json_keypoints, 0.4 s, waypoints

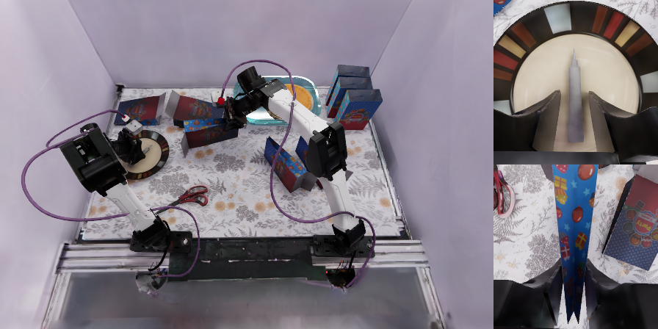R 376 109 168, -12 80 -59, 96 24 13, 23. L 338 444 28, 59 -44 -67, -60 -80 0, 39. Camera -220 27 942, 49 0 -87, 2 -100 1
{"right": {"points": [390.7, 13.3, 238.8, 355.4, 104.3, 165.6, 397.2, 114.7, 171.3]}, "left": {"points": [267.1, 497.0, 109.3, 320.9, 420.6, 28.4, 355.9, 467.8, 28.5]}}

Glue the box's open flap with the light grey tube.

{"right": {"points": [391.1, 13.8, 238.2, 366.7, 107.3, 166.5, 386.0, 112.1, 168.9]}, "left": {"points": [266.6, 495.1, 106.8, 332.5, 434.2, 26.4, 344.4, 450.2, 26.5]}}
